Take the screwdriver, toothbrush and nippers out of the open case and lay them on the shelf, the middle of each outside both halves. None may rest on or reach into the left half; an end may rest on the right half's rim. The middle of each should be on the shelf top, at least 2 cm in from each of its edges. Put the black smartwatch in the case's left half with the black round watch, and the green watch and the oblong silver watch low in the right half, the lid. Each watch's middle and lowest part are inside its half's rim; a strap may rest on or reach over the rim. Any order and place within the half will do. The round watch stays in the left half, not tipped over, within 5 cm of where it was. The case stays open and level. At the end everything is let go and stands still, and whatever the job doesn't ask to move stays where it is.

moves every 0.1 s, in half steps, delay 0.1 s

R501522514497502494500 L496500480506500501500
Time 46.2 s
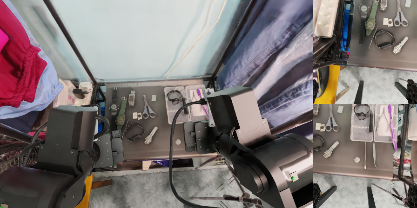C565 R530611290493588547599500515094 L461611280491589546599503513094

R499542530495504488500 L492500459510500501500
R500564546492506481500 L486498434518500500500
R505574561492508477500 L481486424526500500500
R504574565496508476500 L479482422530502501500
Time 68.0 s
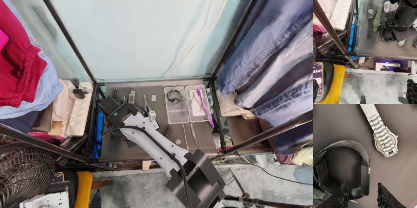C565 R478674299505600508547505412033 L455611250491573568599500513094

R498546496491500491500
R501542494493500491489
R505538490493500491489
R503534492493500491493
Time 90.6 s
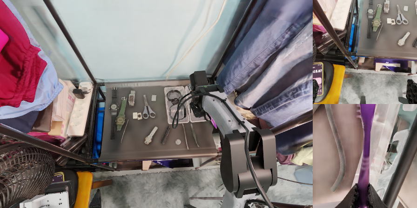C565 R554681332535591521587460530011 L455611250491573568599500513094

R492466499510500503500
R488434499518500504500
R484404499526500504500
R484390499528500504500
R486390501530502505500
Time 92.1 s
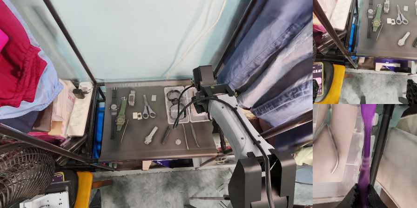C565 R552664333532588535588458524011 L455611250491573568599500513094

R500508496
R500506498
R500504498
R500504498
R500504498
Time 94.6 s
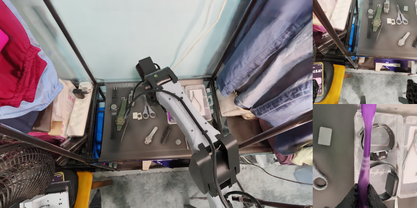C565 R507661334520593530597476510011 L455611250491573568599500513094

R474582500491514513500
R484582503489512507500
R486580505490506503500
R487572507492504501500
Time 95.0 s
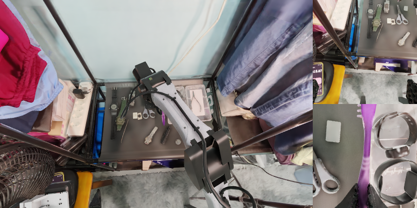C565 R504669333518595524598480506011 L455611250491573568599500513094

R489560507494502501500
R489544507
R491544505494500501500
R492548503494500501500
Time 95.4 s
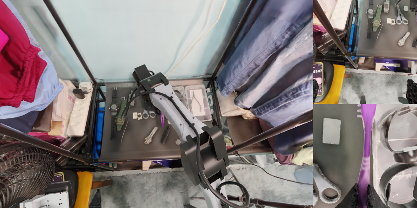C565 R504674333519596522598480505011 L455611250491573568599500513094

R494550503492500499500
R494550503492500499500
R494550503492500499500
R491540505
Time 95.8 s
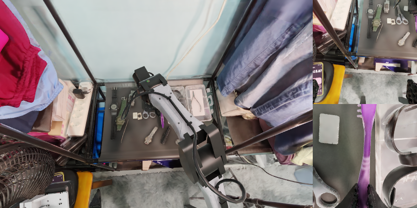C565 R504678333520596519598479506011 L455611250491573568599500513094

R491530507
R489524509
R489522509
R489522509
R489522509
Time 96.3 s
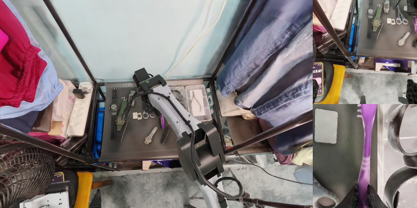C565 R504680332521596518597478506011 L455611250491573568599500513094

R491518509
R493508507
R495498506
R498498504
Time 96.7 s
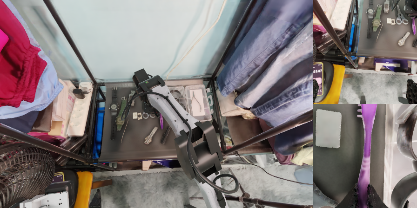C565 R503682333520597517598479506011 L455611250491573568599500513094

hold
hold
hold
hold
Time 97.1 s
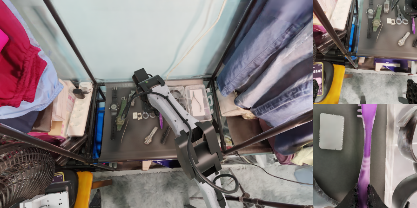C565 R503682333519597518598479506011 L455611250491573568599500513094

R502502498500500500514
R502500498500500500514
R502502498500500500509
R502502496
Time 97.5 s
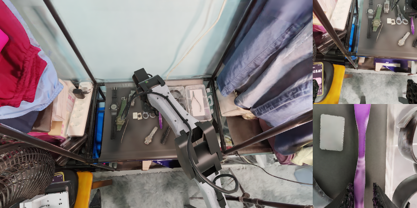C565 R503682334519597518598480506023 L455611250491573568599500513094

R502502496
R504502496
R498478496504500500500
R494454495508500505500
R484412495511500507500
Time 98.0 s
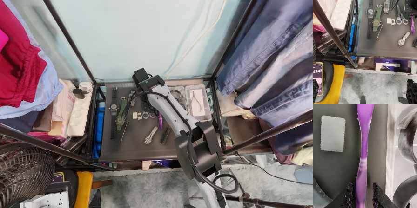C565 R502682334519596518598480506023 L455611250491573568599500513094

R476368496513500509500
R499356508517498512500
R533358517517498514500
R555390509511498511500
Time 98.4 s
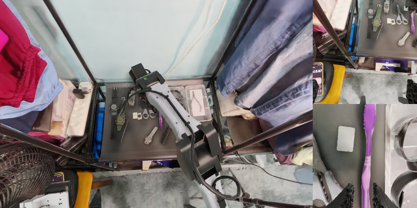C565 R500673335515596523598483505023 L455611250491573568599500513094

R579426511507498507500
R593458510504496504500
R593472512504492504500
R586468526509490507500
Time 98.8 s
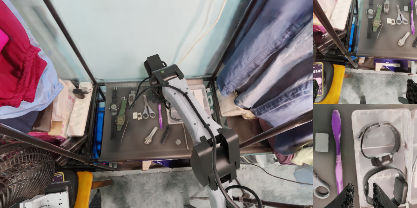C565 R512666337513596523599486503023 L455611250491573568599500513094

R581460535515490509500
R579454537517490510500
R573464535517488510500
R565474532517488510500
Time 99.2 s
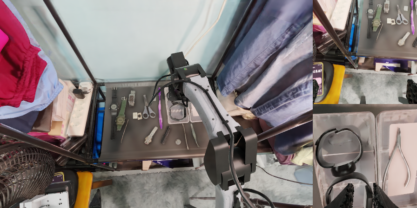C565 R527667340511597523599488503023 L455611250491573568599500513094

R552480527515488509500
R540478526515488507500
R526470524517490508500
R520472522518490506500
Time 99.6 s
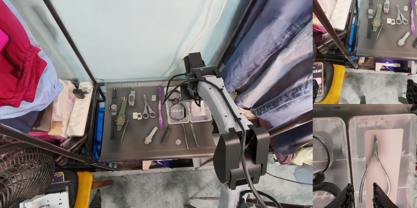C565 R536671343508597525599491504023 L455611250491573568599500513094

R514472519516492505500
R513470517516494505500
R513468517516494505500
R515472515514496503500
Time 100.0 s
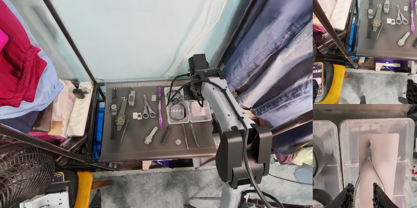C565 R539673344506596526599492506023 L455611250491573568599500513094

R515470515514496503500
R515470515516496503500
R511470513514496503500
R509466511512496503500
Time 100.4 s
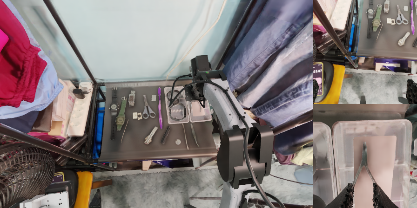C565 R541675344506596527600492506023 L455611250491573568599500513094

R505458514514496503500
R503456514514496503500
R503458512514496503500
R503458512512496503500
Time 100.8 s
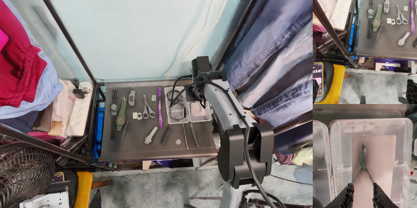C565 R541676345505596527600493506023 L455611250491573568599500513094

R503460510512496503500
R503472506508498501500
R500486504
hold
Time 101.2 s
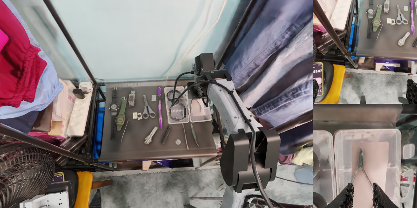C565 R542670346504594533600494507023 L455611250491573568599500513094

R498508498
R500508498
R500508498
R500508498
R500508498
R500508498
R500508498
R500508498
R498506498
R497520506
R495532516
R492544521496500500500
R492554525
R494542526496500500500
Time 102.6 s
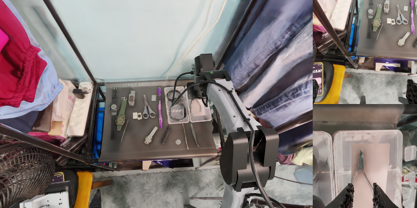C565 R542673347504595531600493507023 L455611250491573568599500513094

R494526528500502500500
R494516528502502502500
R494518524500502502500
R494520520
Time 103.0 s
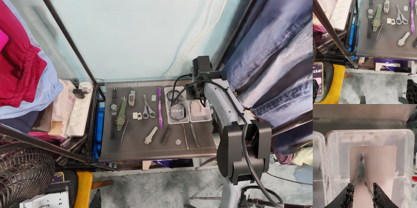C565 R541678348504596529599493508023 L455611250491573568599500513094

R494522518
R497522514498500500500
R497516516
R497518516
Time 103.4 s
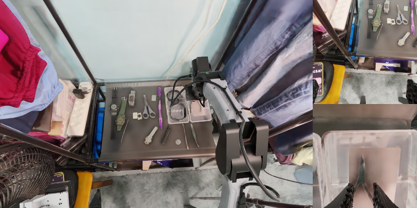C565 R541681348504596527599493508023 L455611250491573568599500513094

R495518516500502500500
R495514516500502500495
R495512516500502500495
R495510516
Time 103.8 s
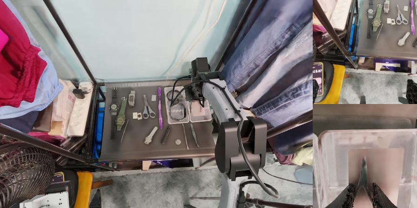C565 R541682348504596526599493508021 L455611250491573568599500513094

R495508514
R495508514
R495508514
R497508508
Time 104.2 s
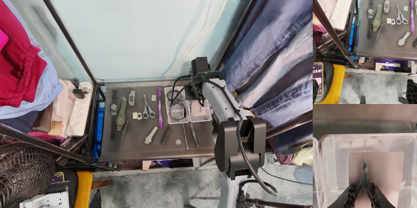C565 R541682349504596527599493508019 L455611250491573568599500513094

R498508502
R498508498
R498508498
R499508494
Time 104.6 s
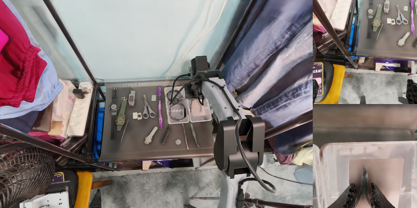C565 R541682351504596528600494507019 L455611250491573568599500513094

R499508494
R499508494
R499508494
R499508494
R499508494
R498508496
R498508496
R498506496
R498506496498498502481
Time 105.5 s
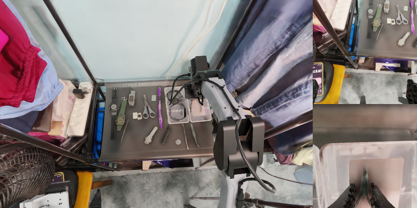C565 R541682351505596528600493507019 L455611250491573568599500513094

R498506496498498502481
R505506494498500500491
R507506495498500500491
R507506495498500500492
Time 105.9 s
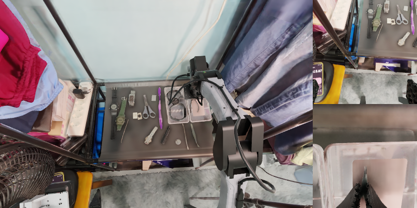C565 R540682351504596528600493507009 L455611250491573568599500513094

R505506494
R504506496
R504506496
R504506496
R502488496502500500492
R502472496504500500492
R500442496510500501492
R500410496518500502492
R500394498520500502492
R499378506524500504492
R499380516526500504492
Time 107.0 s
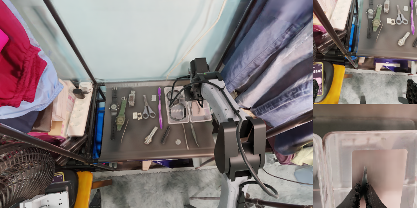C565 R540682348504596527600493507009 L455611250491573568599500513094

R498384520526500504492
R498394518524500502492
R498402518522500502492
R498404518522500502492
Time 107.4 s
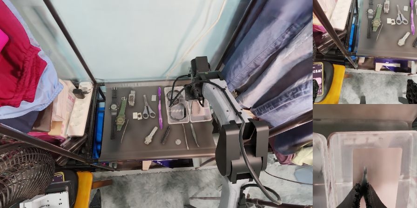C565 R540679348504596528600493507009 L455611250491573568599500513094

R498404518522500502492
R498406518522500502492
R498420518520500502492
R499442514514500501492
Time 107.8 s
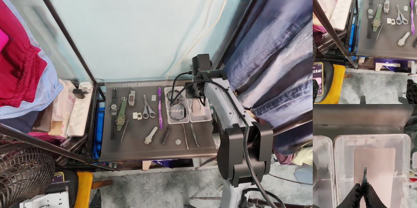C565 R540673348504595532600494507009 L455611250491573568599500513094

R499468512508500501492
R499488510
R499496506
R500500504
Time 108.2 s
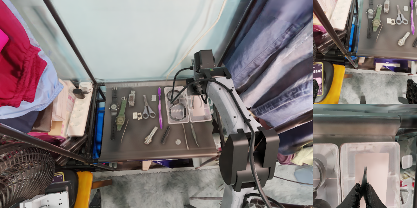C565 R540667350503593537600494507009 L455611250491573568599500513094

hold
hold
hold
R500504502
R500504500
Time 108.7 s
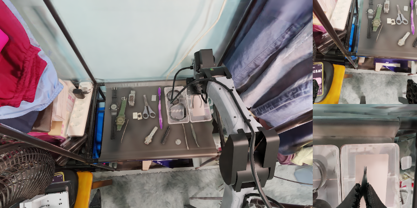C565 R540667350503593537600494507009 L455611250491573568599500513094

R500504500
R500506500
R500506500
R483492488
R466478479
R447474463498502502492
R428468451
R423462443500506502492
R429474437500508500492
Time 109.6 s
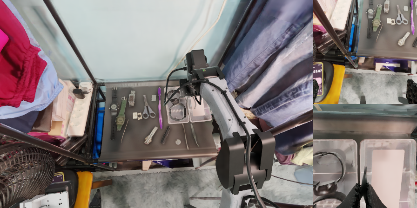C565 R531664347501593537599496509009 L455611250491573568599500513094

R436492432496512500492
R442508431492514497492
R467512447494512495492
R466508449494512495492
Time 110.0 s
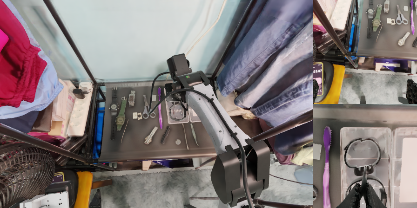C565 R517661339499593537600498509009 L455611250491573568599500513094

R463502446496512496492
R451498439498512496492
R463498446498510496492
R463500446496510496492
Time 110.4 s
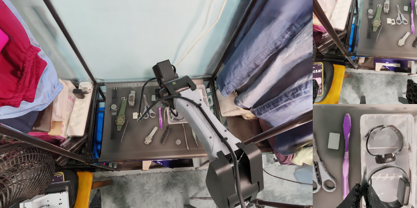C565 R508662333499594535600498508009 L455611250491573568599500513094

R465502447496512496492
R455504442496514496492
R466502451498510496492
R462502448498510496492
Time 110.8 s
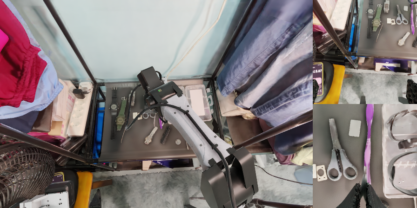C565 R499662327499594534600499507009 L455611250491573568599500513094

R464502451498512496492
R455500444499514494492
R468500457499510494492
R462504458499510494492
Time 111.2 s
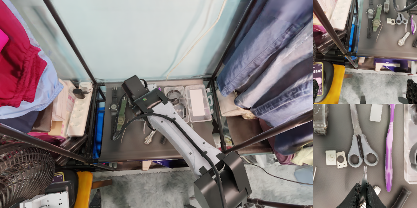C565 R489662319498594533600500506009 L455611250491573568599500513094

R459508462500512496492
R452516458499514494492
R455550460497512494492
R469580467495512491492
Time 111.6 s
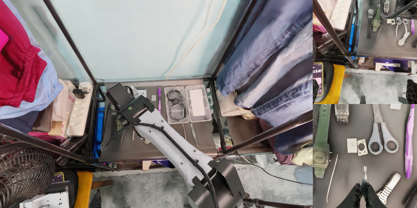C565 R480660313497594534600502504009 L455611250491573568599500513094

R488600481495512491492
R503590492497512490492
R510586497497510488492
R508578499497506488492
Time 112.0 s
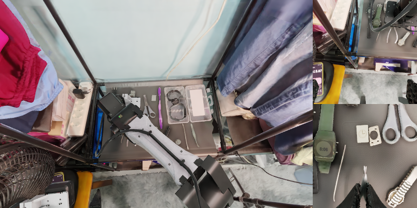C565 R476668310498595531600502501009 L455611250491573568599500513094

R508578499495506486492
R512578495493504485492
R513568493495504486492
R512556495497504488492
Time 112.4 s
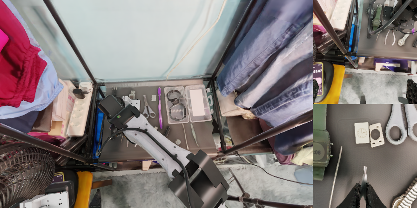C565 R476674310500596529600500501009 L455611250491573568599500513094

R512554495497504488492
R513558493495504486492
R513562493495504486492
R513558493495504486492
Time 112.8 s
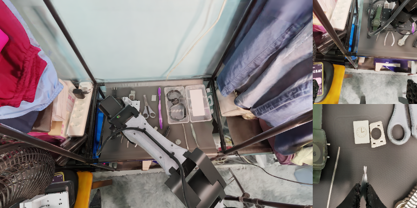C565 R476676310501596528600498500009 L455611250491573568599500513094

R510550495497502488492
R510542495499502488492
R510536497499502490492
R508534497501502490492
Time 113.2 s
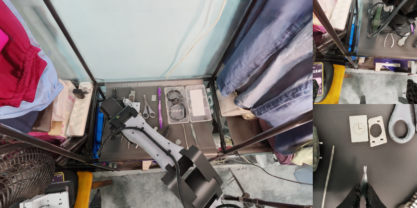C565 R476679310503596526600497500009 L455611250491573568599500513094

R508534497501502490492
R510534497501502490492
R510534497499502490492
R510532495499502490492
R510524495499502492492
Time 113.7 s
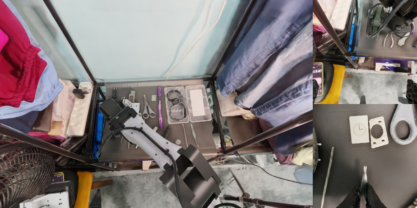C565 R476681310505596527600495500009 L455611250491573568599500513094

R509512495
R506504497
R506504497
R504502496
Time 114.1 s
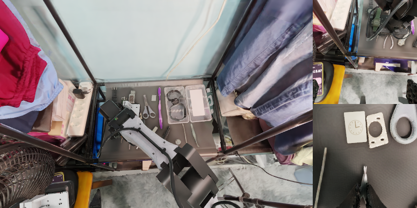C565 R477683310507596527600493500009 L455611250491573568599500513094

R504502496
R504502496
R504502496
R504502496
R504502496
R504502496
R504502496
R504502496
R504502496498500500514
R504502496498500500514
R502502498498500500511
R496502496
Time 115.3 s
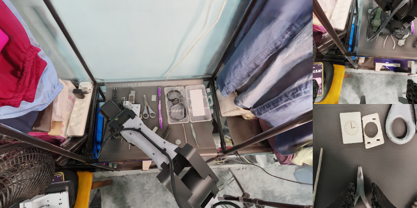C565 R478683310509596528600491499021 L455611250491573568599500513094

R496502496
R496502498
R494482497501500506500
R490460497505500510500
R488422501507504517500
R484384505508506523500
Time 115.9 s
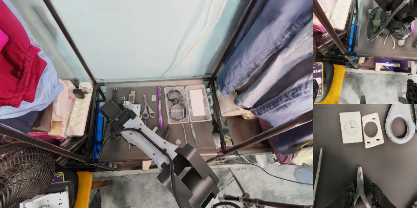C565 R478683310508596528600492499021 L455611250491573568599500513094

R464388519510508525529
R447400531512510525529
R436424538512510523515
R449450532507508517500
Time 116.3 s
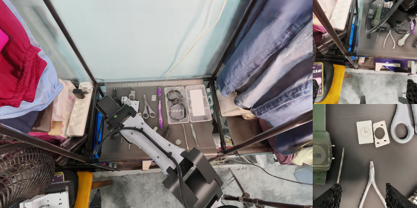C565 R473674311500596529600502496049 L455611250491573568599500513094

R462478521501506508500
R471496513500504504500
R475496512
R473486514502504504500
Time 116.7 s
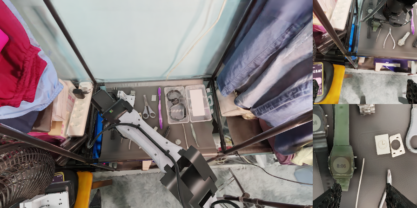C565 R468672315496595530600506492049 L455611250491573568599500513094

R469480515503502506500
R469480515503502506500
R471484511503502506500
R473486510504502504500
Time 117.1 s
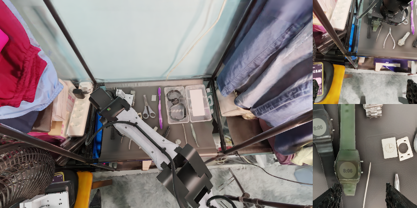C565 R466672316495595530599508491049 L455611250491573568599500513094

R479484508
R481482506
R483480507
R485480507504498504500
